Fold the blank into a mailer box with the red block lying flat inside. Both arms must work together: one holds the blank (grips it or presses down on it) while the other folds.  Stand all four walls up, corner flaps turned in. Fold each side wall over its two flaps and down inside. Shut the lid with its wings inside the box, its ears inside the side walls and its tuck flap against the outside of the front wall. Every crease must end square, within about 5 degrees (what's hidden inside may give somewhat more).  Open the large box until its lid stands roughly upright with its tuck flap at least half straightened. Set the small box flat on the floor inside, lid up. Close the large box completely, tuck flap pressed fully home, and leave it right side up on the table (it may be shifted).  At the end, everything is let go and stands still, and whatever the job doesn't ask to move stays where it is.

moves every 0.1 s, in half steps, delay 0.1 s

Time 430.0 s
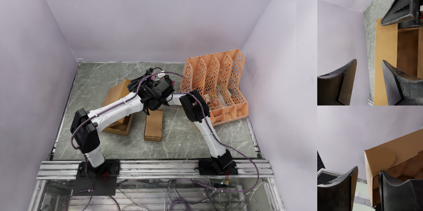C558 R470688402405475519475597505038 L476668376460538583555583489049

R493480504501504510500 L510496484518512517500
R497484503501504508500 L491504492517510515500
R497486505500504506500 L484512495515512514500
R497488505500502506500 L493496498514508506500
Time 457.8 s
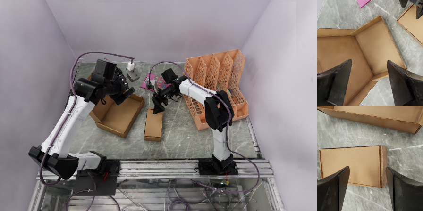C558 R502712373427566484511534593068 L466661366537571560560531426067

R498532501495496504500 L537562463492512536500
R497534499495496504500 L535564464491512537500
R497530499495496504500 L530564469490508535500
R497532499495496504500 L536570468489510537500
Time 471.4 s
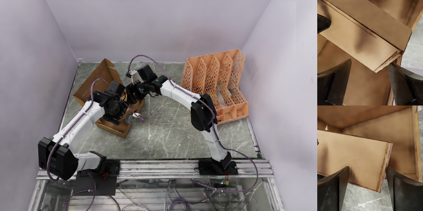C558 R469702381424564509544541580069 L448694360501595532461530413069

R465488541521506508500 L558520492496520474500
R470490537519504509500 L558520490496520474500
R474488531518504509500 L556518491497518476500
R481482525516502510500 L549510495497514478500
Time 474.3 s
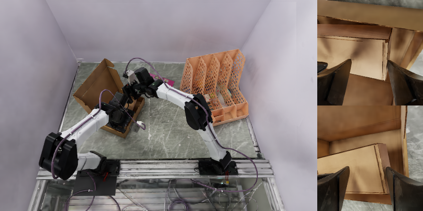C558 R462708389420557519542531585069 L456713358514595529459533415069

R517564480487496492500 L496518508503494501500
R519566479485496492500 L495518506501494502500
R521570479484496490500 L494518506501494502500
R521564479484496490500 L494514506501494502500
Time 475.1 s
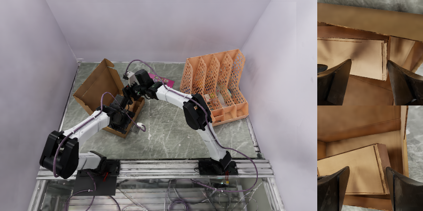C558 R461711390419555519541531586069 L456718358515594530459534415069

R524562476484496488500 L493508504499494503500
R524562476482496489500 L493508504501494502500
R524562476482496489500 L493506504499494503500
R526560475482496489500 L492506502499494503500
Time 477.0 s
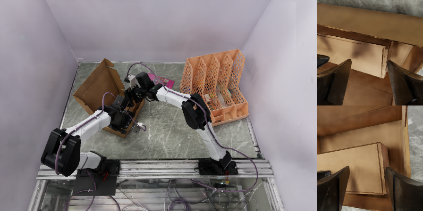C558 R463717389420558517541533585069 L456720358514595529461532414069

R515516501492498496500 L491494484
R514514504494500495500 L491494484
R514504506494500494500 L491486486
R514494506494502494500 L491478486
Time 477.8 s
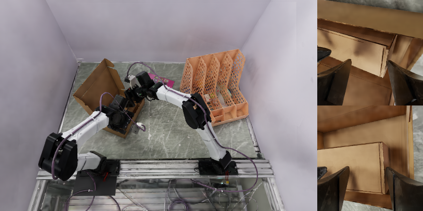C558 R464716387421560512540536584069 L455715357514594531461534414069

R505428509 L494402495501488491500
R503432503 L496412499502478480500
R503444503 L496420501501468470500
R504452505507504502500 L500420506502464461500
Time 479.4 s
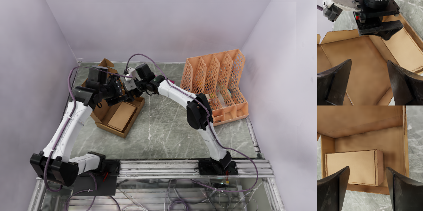C558 R464703388421559514541535584068 L457669371537568563538551423068

R496518493 L471458526487460458500
R498518494 L471468534484462457500
R498518494 L475472535484464457500
R498516494 L475470535484466457500
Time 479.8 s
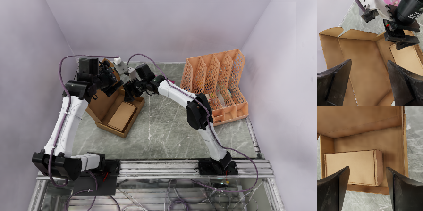C558 R464703388421560514542535584068 L453658379536558573561544434068

R498516494 L476464537486466456500
R499516496 L477464539488466456500
R499516496 L461486529487470460500
R499514496 L450508516487474464500
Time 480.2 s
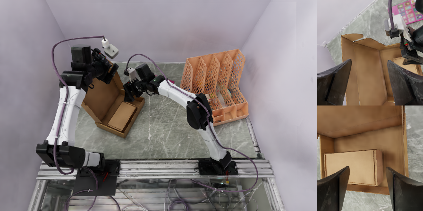C558 R464704388421560514542535584068 L448649390533549581580531449068

R497512497 L445522505485480471500
R499510496 L453526498484486476500
R499508498 L469532495483492478500
R500508500 L484536490482496483500
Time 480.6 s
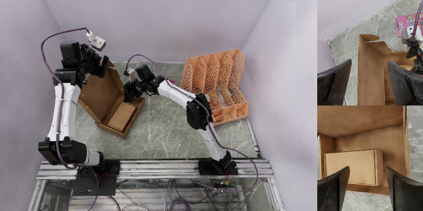C558 R464704388421560514541535584068 L439646395528543586589522459068

R500508500 L488538487481498487500
R500508500 L489540485480500490500
R500506500 L487544485480500490500
L485546486479500492500
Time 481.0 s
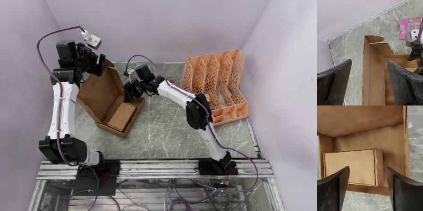C558 R464705387421560514541535584068 L436646397529542586590520461068

L487546485479500492500
L486546483479502492500
L488544483479502494500
L494540481481502493500
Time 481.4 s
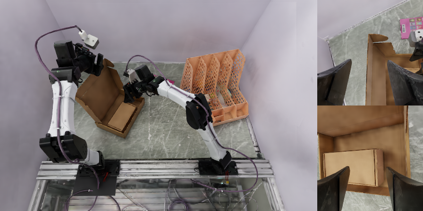C558 R464706387421560513541536584068 L434647398529542586590518461068

L500536479482502495500
L501534477482502495500
L501536477482502495500
L501536477482502495500
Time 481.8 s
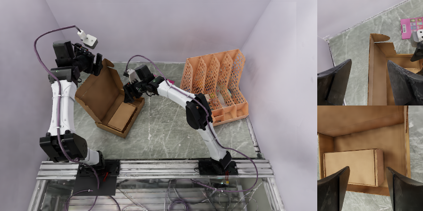C558 R464706387421560513541536584068 L433648399529542586591517461068

L501536477482502495500
L503536476482502495500
L504534480482500497500
L503528484485500499500
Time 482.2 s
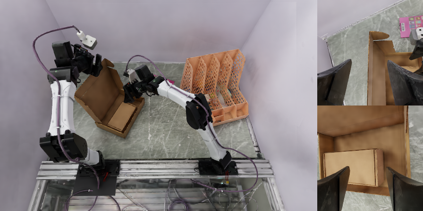C558 R464706387421560513541536584068 L433649397530544585591515460068

L503522489489500499500
L502514493494500500500
L501506497
hold
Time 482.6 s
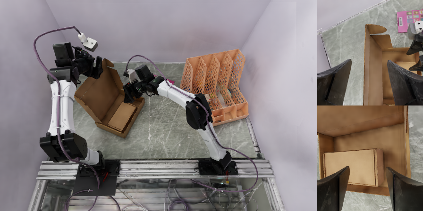C558 R464706387421560513541536584068 L433652395530548582591512459068

hold
hold
hold
hold
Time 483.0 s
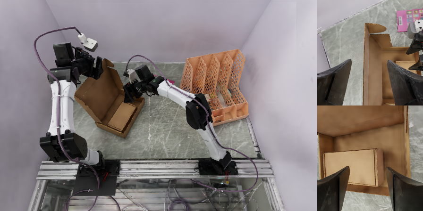C558 R464706387421560513541536584068 L433652395530548582591512459068

hold
hold
R493502485 L499506503502500499471
R488506470500498500500 L497512503502500499471
R483510459 L495518506502500499480
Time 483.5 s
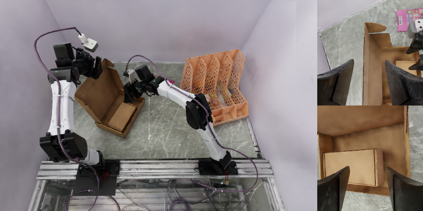C558 R464706387421560513541536584068 L433654395530549581591511459050

R479512448 L494510506
R477498448503500503500 L494504508509500501500
R480482458504502505500 L492500507509500501500
R485464473507504508500 L493492504509500501500
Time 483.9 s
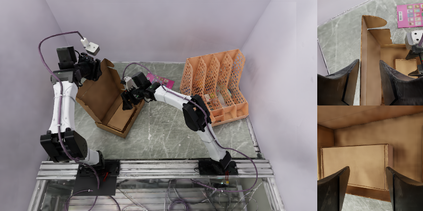C558 R461713379423563509539536585068 L433660395531552580591510459039

R492468482504506505500 L491488505511500501500
R497472490504506505500 L491492505511500501500
R501470497504508505500 L490492503510500499500
R501474497504506505500 L492488502510500499500
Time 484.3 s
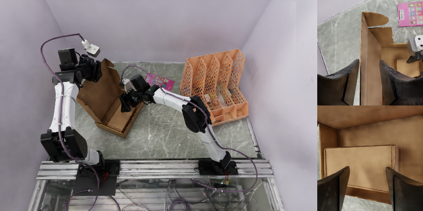C558 R459714377422562509538535586068 L433663396531552580591510459039

R503476495501506504500 L494484502513500500500
R503478495501506504500 L494484502511500501500
R502482493501506504500 L496488499510500499500
R502486493501506504500 L494484502511500501500
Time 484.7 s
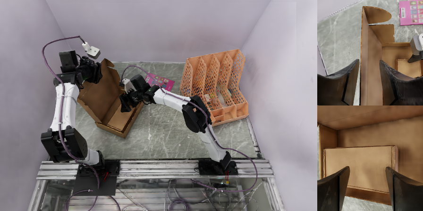C558 R459714377421561509538535586068 L432665396530552580591510459039

R502488493501506502500 L494484502513500500500
R504488492 L494480500513500500500
R503488491 L495478497510500499500
R503488491 L497476497508502499500
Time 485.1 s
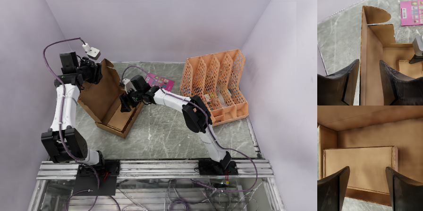C558 R459714377421560510537535586068 L432666397530551580591511459039

R503488491 L497478497508502499500
R505488490 L497478497508502499500
R503488491 L497478497508500498500
R504488492 L499478496508500499500
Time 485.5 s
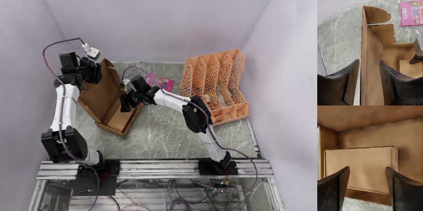C558 R459714377421560511538535586068 L432666397530551581591511459039

R502488499 L501480497506500500500
R503488501 L502486499
R503490503 L501496502
R503492503
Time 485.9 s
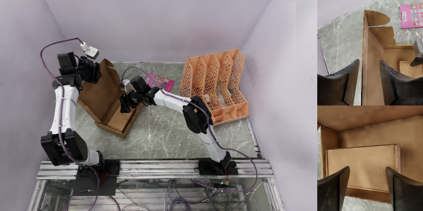C558 R459713376421561511540536585068 L431663396530548582591512459039

R503494503
R503498503
hold
hold
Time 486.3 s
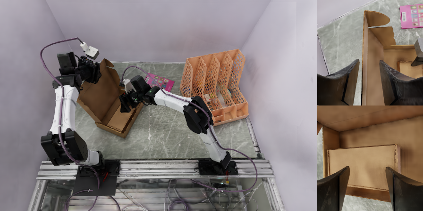C558 R459712375421560512539535585068 L431663396530548582591512459039

hold
R500504500
R498506501
R500510500
R498512501
R498516501
R496514501
R496514501
R496514501
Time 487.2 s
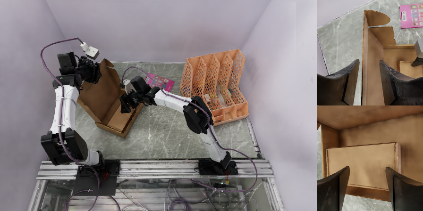C558 R460713375422561511540536584068 L431664396530548582591512459039

R495512504
R495514504
R495516504
R497518503
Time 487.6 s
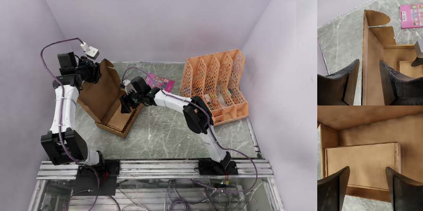C558 R460714375421561511540536585068 L431664397530548582591512459039

R497520503
R497522503
R496522501
R498522501
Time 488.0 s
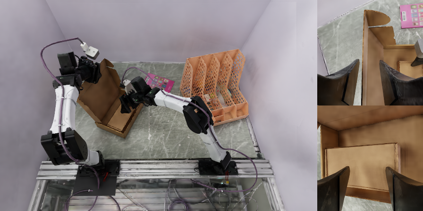C558 R459714375421560512539535585068 L431664397530548582591512459039

R500500500
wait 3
R499504498
R499510498
R500510500
R501510504
R502510508
R504510511
R507510515
R509510520
R510510526
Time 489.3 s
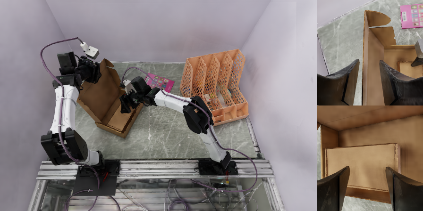C558 R460714376421560512539536585068 L431664397530548582591512460039

R510510531
R505510523
R500512521
R497518516
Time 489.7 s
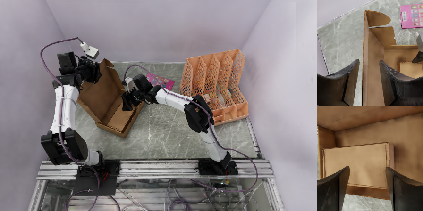C558 R462713378421560513541536584068 L431664397530548582591512460039

R496518514
R497518516
R496524514
R495526512
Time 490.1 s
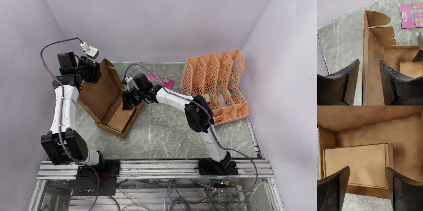C558 R462712379421560513540535584068 L431664397530548582591512460039

R495524512
R495524512
R497526509
R498524507
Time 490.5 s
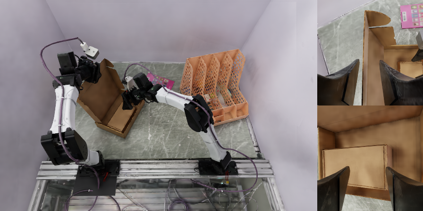C558 R462712380421560512539535585068 L431664397530548582591512460039

R499514503
R496500501
R496490501
R496490501
